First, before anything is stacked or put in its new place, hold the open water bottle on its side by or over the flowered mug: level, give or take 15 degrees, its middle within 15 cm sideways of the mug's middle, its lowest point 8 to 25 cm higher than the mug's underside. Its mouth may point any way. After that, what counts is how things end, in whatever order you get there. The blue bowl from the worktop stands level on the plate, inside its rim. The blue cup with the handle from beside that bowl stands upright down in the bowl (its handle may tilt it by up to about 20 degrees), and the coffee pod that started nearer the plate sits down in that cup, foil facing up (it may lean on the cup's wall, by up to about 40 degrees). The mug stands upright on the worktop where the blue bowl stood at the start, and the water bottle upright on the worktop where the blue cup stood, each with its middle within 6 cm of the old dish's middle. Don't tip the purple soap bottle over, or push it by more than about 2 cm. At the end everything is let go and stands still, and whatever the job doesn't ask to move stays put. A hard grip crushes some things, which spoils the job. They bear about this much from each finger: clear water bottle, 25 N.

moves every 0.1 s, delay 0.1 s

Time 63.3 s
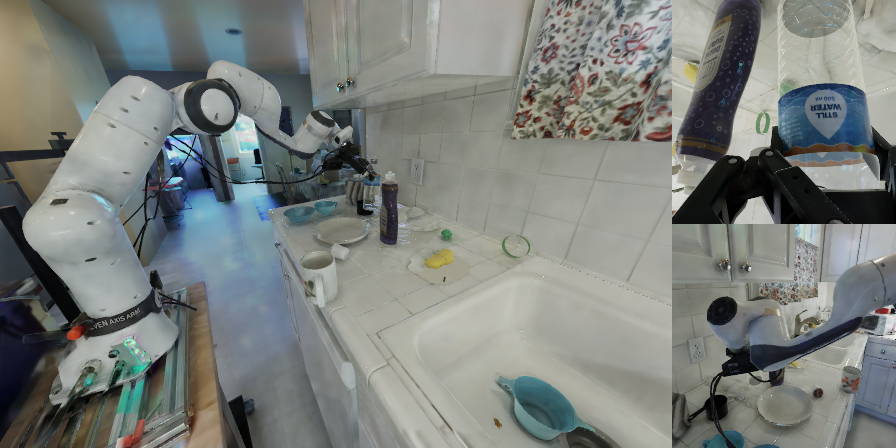C523 R534547463561566456542520589059e419481399

R418485422465476519500
R422486417464474519500
R426487415463473519500
R434488413463472519500
R441489413463472519500
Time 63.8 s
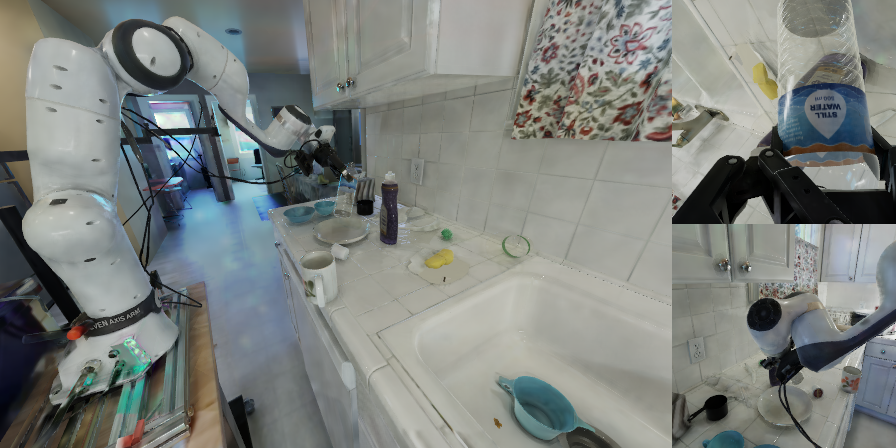C523 R509545441558564449504561579059e404462384

R452490413463471519500
R461492413464471519500
R475495414465470519500
R486499416466470519500
R498501423469472517500
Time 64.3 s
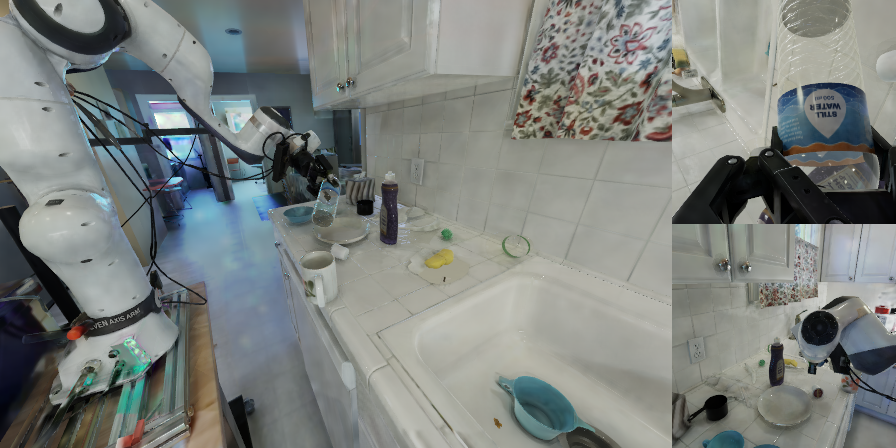C523 R496545413559557442460582540059e390452369

R506503430473475515500
R507501448480481511500
R506499463485485507500
R502496480491490503500
R499493490495493500500
